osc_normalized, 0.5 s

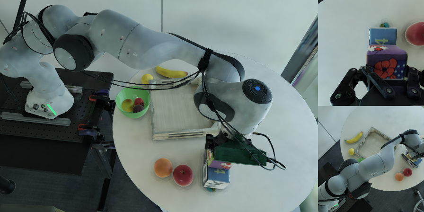R 737 -248 133, 0 -1 -100, -100 2 0, 71. Camera 558 -606 872, -7 58 -81, 99 11 0

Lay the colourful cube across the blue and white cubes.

[0.001, -0.003, 0.015, 0.003, -0.003, -0.012, -1.00]
